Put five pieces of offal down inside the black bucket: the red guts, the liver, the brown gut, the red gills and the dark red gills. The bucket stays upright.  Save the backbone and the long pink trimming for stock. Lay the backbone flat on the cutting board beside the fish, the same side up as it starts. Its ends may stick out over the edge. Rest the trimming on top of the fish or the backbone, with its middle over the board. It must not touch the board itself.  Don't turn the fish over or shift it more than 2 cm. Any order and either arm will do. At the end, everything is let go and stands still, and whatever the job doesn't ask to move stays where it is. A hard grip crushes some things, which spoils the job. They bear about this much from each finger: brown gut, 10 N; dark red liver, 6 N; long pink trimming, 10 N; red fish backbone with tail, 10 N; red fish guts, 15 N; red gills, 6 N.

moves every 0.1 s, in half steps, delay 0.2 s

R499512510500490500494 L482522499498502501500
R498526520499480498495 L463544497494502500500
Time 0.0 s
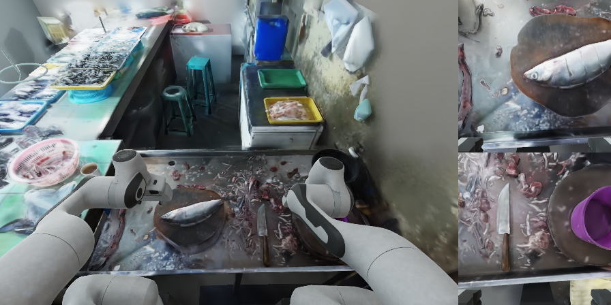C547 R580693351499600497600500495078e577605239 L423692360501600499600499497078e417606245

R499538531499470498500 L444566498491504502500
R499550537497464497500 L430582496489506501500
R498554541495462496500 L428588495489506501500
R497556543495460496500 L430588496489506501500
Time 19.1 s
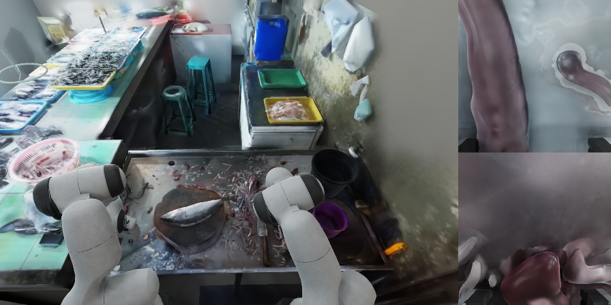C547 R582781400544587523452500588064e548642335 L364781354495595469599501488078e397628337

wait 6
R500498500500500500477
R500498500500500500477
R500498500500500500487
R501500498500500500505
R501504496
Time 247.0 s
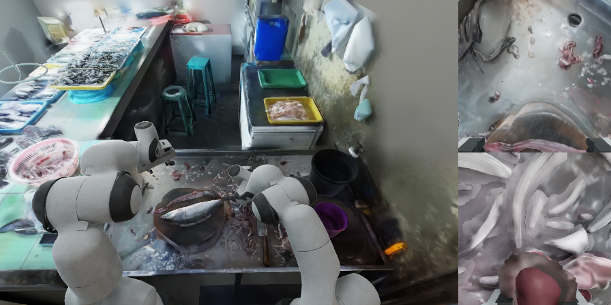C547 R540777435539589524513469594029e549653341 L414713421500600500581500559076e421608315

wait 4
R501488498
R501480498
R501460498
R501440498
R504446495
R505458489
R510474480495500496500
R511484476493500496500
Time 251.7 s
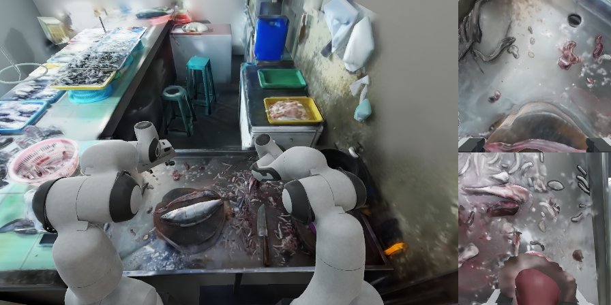C547 R567725440528593524523469592029e569622326 L414713421500600500581500559076e421608315

R595400476499498516500
R602410479499500516500
R599434482497500516500
R592452486498500514500
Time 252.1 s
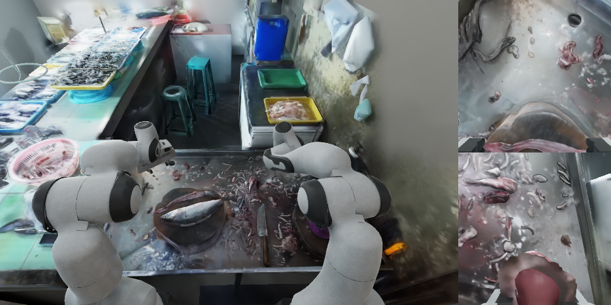C547 R582709440520595524527471592029e576616320 L414713421500600500581500559076e421608315

R580466491498498512500
R578476498499498510500
R580482503501498511500
R582484506501498511500
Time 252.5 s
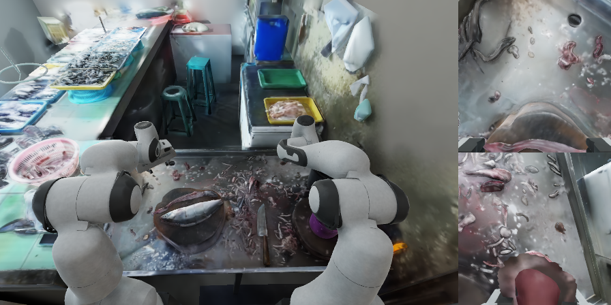C547 R597704440514596524531473591029e582614317 L414713421500600500581500559076e421608315

R584488511501498511500
R588494514499498510500
R584498519499500510500
R587500522499500510500
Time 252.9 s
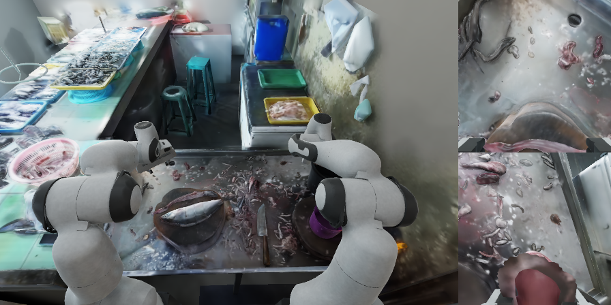C547 R610701440509597524533474591029e586615317 L414713421500600500581500559076e421608315

R589500525501500511500
R587500524501498511500
R589498525501498511500
R589498525501498511500
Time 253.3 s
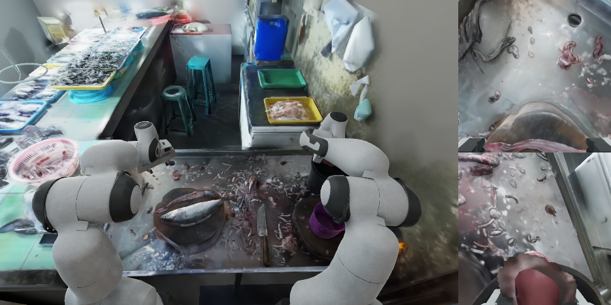C547 R624701442505597524536476590029e591617320 L414713421500600500581500559076e421608315

R584498525502498509500
R563500521502498507500
R552500520502498507500
R542500519500498506500
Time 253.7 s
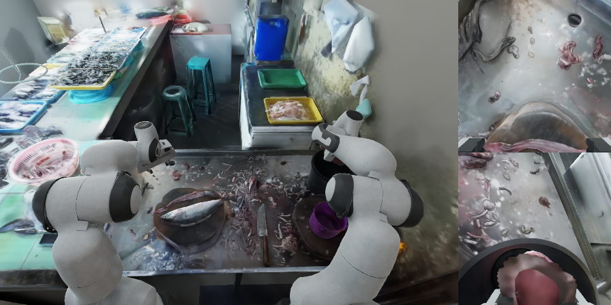C547 R637700443501597524538477590029e596621322 L414713421500600500581500559076e421608315

R540498518500498506500
R539498516
R535498515
R529500513503498505500
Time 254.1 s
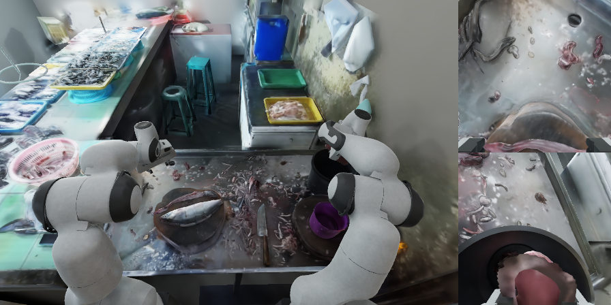C547 R643700445498597524539478590029e600624324 L414713421500600500581500559076e421608315

R526500512
R524498509
R524498509
R522498509
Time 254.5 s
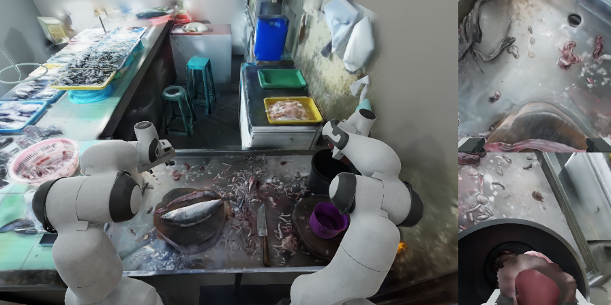C547 R646700446497597525540478589029e602626326 L414713421500600500581500559076e421608315

R517498507
R511500505
R507500504
R505498504
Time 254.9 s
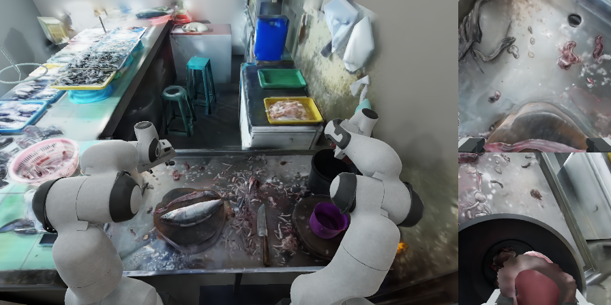C547 R648700446497597525540478589029e603627326 L414713421500600500581500559076e421608315

R505498504
R505498504
R505500504
R504500501
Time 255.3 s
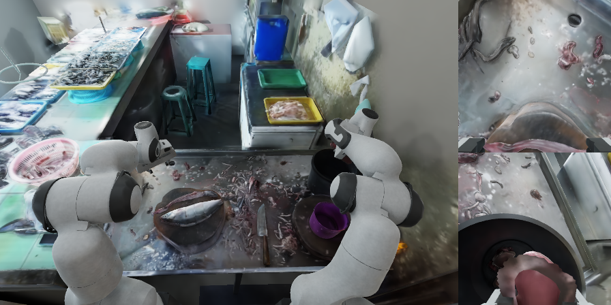C547 R648700447496597525539478589029e603627326 L414713421500600500581500559076e421608315

hold
hold
hold
hold
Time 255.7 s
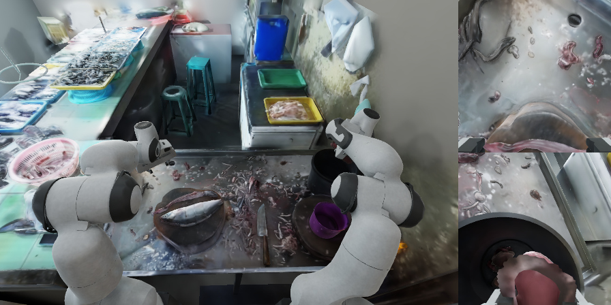C547 R649700447496597525539478590029e604627327 L414713421500600500581500559076e421608315

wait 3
R501526498
R501554498
R501580496
R501598498
R501598498
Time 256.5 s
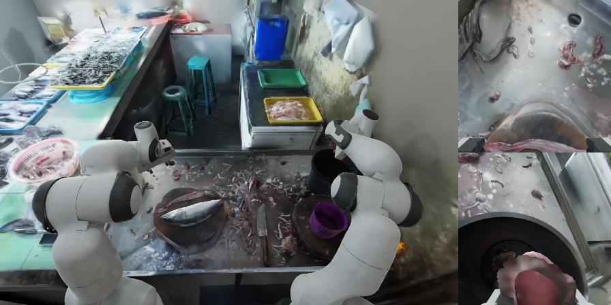C547 R649705447495597524539480590029e604629328 L414713421500600500581500559076e421608315

R501598498
R501594498
R501586498
R501588498
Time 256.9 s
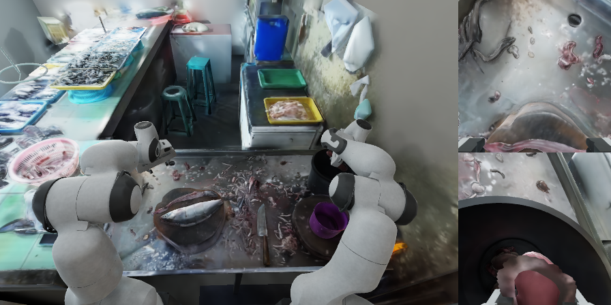C547 R649720446495597523538481590029e606634331 L414713421500600500581500559076e421608315

R501592498
R501588498
R500590500
R500590500506502500500
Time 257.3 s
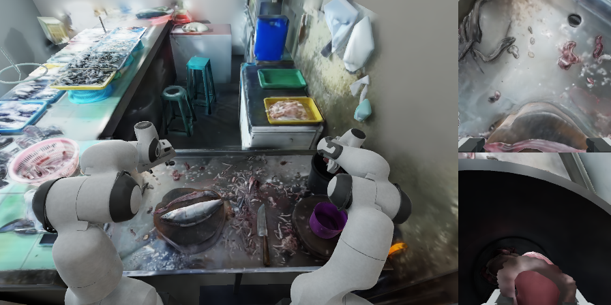C547 R649733446495597523538481590029e607639334 L414713421500600500581500559076e421608315

R499586502506502500500
R501560502507502498500
R503550505507502498500
R504542507507500498500
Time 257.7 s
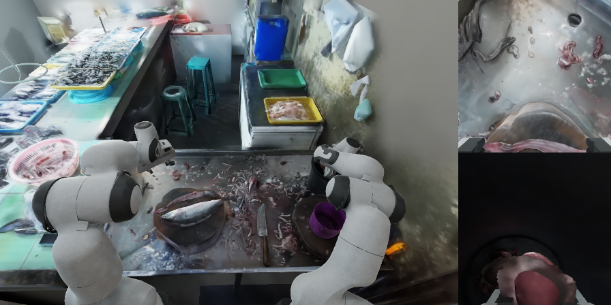C547 R649747445494597522539482590029e609645337 L414713421500600500581500559076e421608315

R503538509507500498500
R503532509507500498500
R503530509507502498500
R503526509507502498500
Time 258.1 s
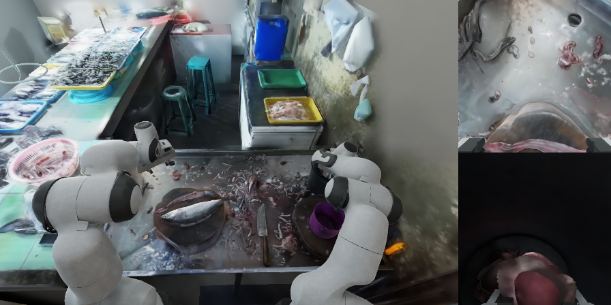C547 R649753445494597522539482590029e610648338 L414713421500600500581500559076e421608315

R505524510507502498500
R505520510507500498500
R505520510507500498500
R503520509507500498500
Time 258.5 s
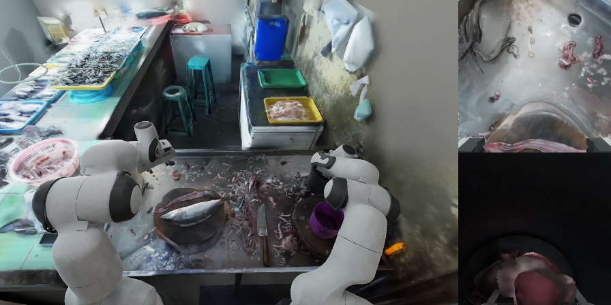C547 R649756445494597522539482590029e610651339 L414713421500600500581500559076e421608315

R503516509507502496500
R503512509507502496500
R502510509505502497500
R502506509505502497517
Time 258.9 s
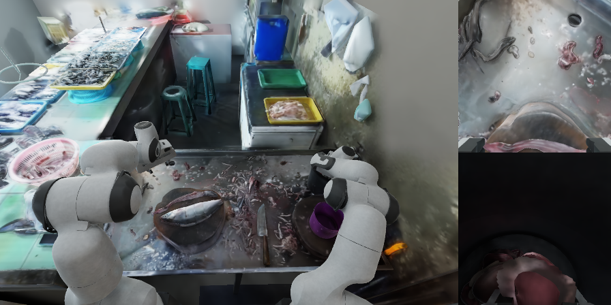C547 R649758445494597523539481590029e611652339 L414713421500600500581500559076e421608315

R502504509505502497517
R502504509505502497511
R502504509505502497500
R500504506
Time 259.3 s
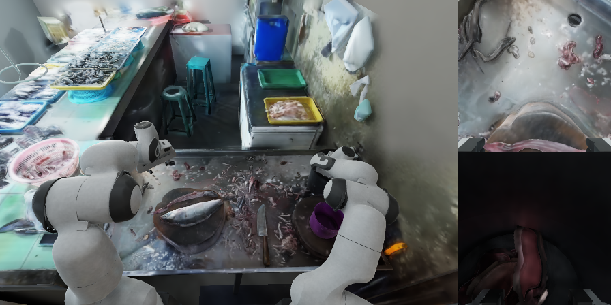C547 R649759445494597523539481590046e611653340 L414713421500600500581500559076e421608315

R499504504
hold
hold
hold
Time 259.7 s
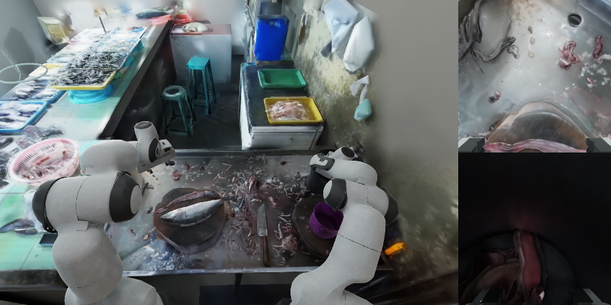C547 R649759446495597525539479590046e611653340 L414713421500600500581500559076e421608315

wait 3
R501466498
R502434499
R502388499
R499350496
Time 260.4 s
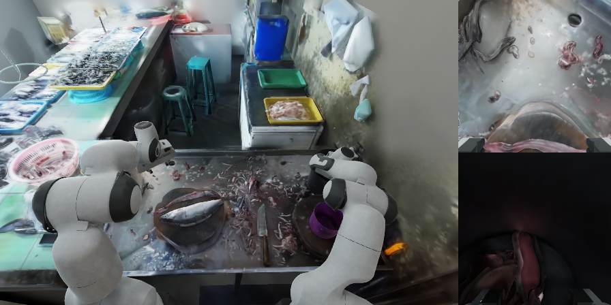C547 R649758447496596526539478589046e610651339 L414713421500600500581500559076e421608315

R496330486495502503500
R494322477491504502500
R486332471488518505500
R477346464484532506500
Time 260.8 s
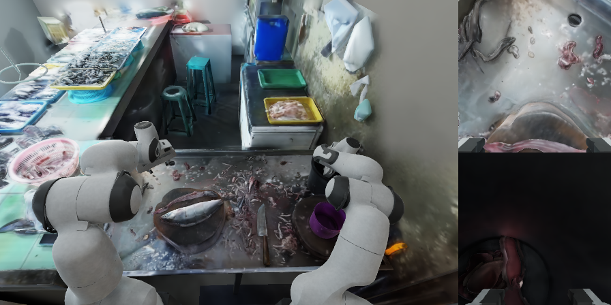C547 R650736451496596529540475588046e608643336 L414713421500600500581500559076e421608315

R451394462482538503500
R425438463482538503500
R407474464483536501500
R400494464483534501500
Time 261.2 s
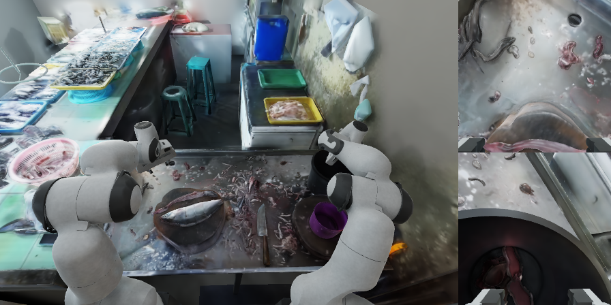C547 R645716451497596527555479580046e603634332 L414713421500600500581500559076e421608315

R403500462485534502500
R409498462485532500500
R436494464488526498500
R437498466490526497500
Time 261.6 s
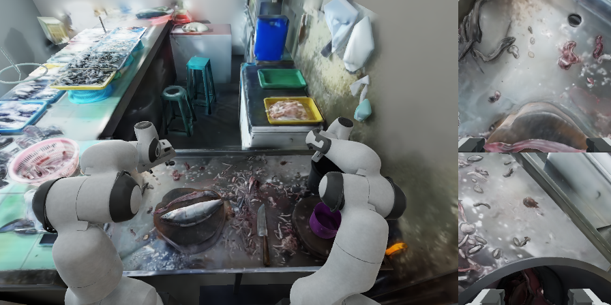C547 R628716451498597523569485571046e596630331 L414713421500600500581500559076e421608315

R436504468490528497500
R425512471490532499500
R439510473490524497500
R440516478490526497500
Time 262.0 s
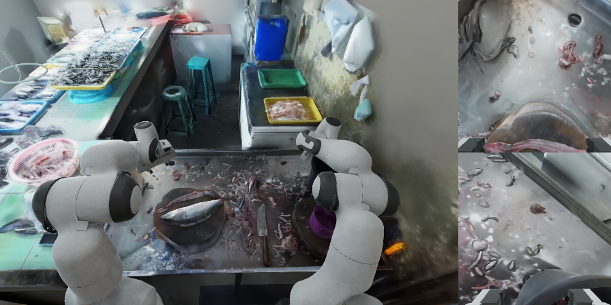C547 R617718450499598520578488561046e590628331 L414713421500600500581500559076e421608315

R442522478492528498500
R435530480492532498500
R449528483493524496500
R449538489493524496500
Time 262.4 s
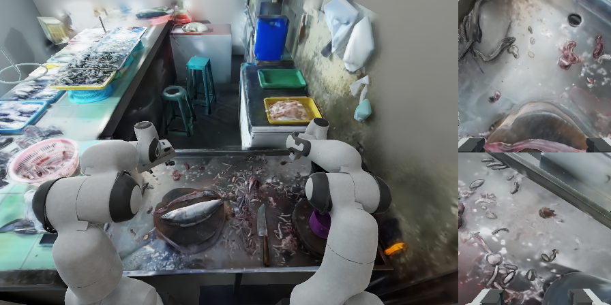C547 R605721450499599517586492550046e585628332 L414713421500600500581500559076e421608315

R450546493493526496500
R446556498493530496500
R458548500493524494500
R455550503495524494500
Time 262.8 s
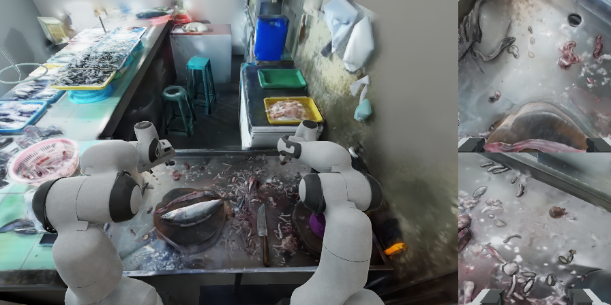C547 R594727449500599514592495538046e581630334 L414713421500600500581500559076e421608315

R454550507495526496500
R448554512495530496500
R459544513495524496500
R456548514495524496500
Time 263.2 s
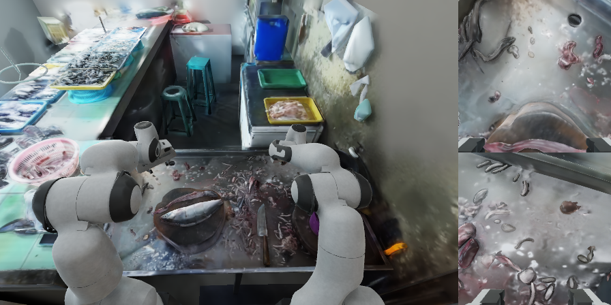C547 R585734449501599511596496526046e576633337 L414713421500600500581500559076e421608315

R451550517495526496500
R445554517494530498500
R454546513494524498500
R452548515494526498500
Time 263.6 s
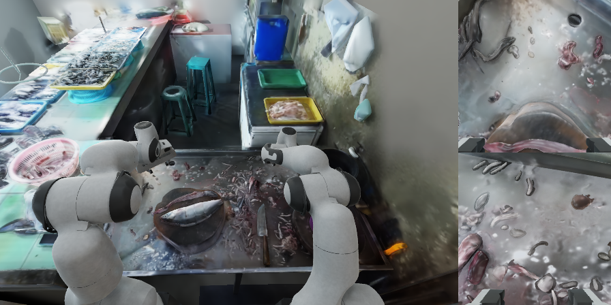C547 R576742451502600509599497514046e572638340 L414713421500600500581500559076e421608315

R450550514492528500500
R443554516492530500500
R454544513492524500500
R450546512492524500500
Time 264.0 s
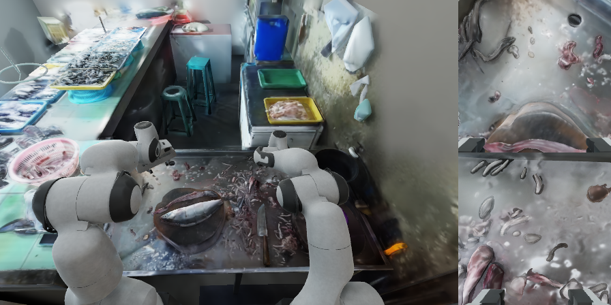C547 R566749452501600507600498501046e568644342 L414713421500600500581500559076e421608315

R448548512490528499500
R444552512490530499500
R452544513490524499500
R459542513490522497500
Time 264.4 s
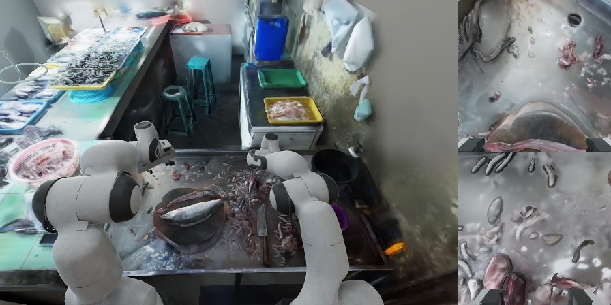C547 R556756453501600505599500488046e564651345 L414713421500600500581500559076e421608315

R467536511492520498500
R474530511492518498500
R478526510492516498500
R483520507492514498500
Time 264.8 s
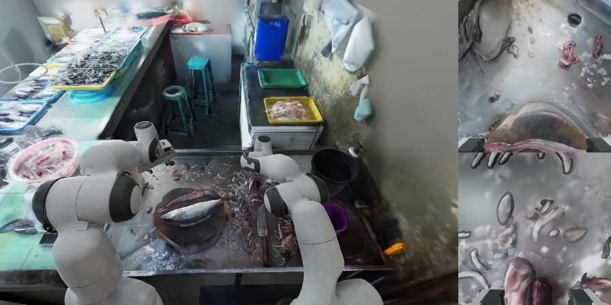C547 R549762455500600503597501478046e560658347 L414713421500600500581500559076e421608315

R488516507492510498500
R490514505494510498500
R493512504494508498500
R493510502495508496500
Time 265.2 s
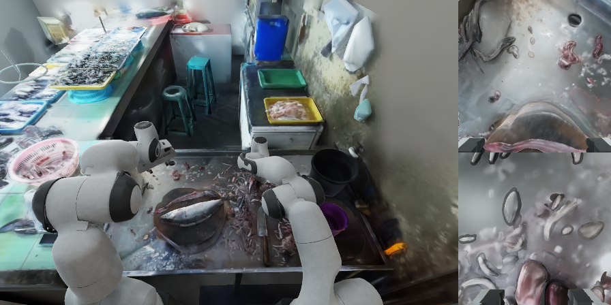C547 R545765456499600502596501472046e559663347 L414713421500600500581500559076e421608315

R493510502493508496500
R498508501493506496500
R502504501493504496500
R506502500495502496500
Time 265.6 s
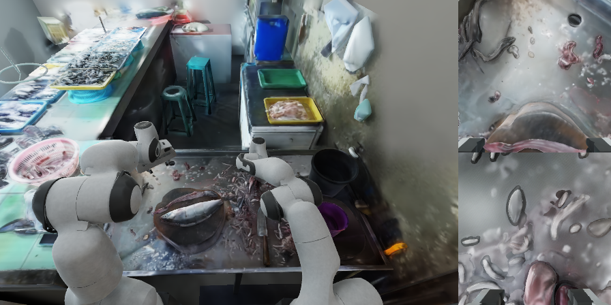C547 R543767456499600502595501469046e558665348 L414713421500600500581500559076e421608315

R508500500495502496500
R509498498495502496500
R509498498495502496500
R507498498
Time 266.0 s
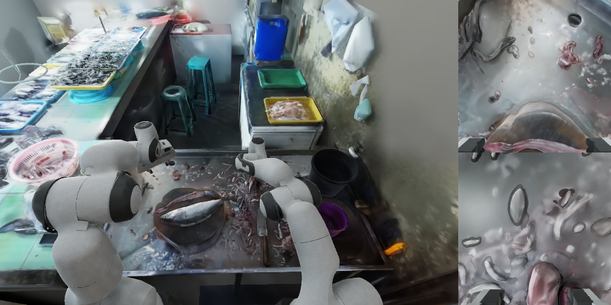C547 R543767456500600501595501469046e558667348 L414713421500600500581500559076e421608315

R504500499
hold
hold
hold
